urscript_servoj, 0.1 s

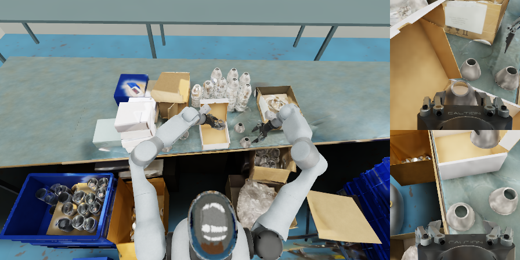R joints -125 -53 55 48 78 9 -73, 612 -338 80, 8 46 -89, 98 -18 0, 79. L joints -42 -80 85 -53 -93 27 27, 707 -141 117, 31 -65 -69, -90 -44 0, 57. Camera -90 46 1227, 56 -2 -83, -5 -100 -1
servoj([-2.1781, -0.9222, 0.9516, 0.8342, 1.3561, 0.1591, -1.2766]) # right
rq_move(55) # right
servoj([-0.7270, -1.4047, 1.4907, -0.9238, -1.6246, 0.4711, 0.4735]) # left
rq_move(112) # left

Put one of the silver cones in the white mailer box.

servoj([-2.2202, -0.9364, 0.9598, 0.8489, 1.3607, 0.1741, -1.2231]) # right
rq_move(69) # right
servoj([-0.6972, -1.4184, 1.5022, -0.9068, -1.6139, 0.4540, 0.4664]) # left
rq_move(123) # left
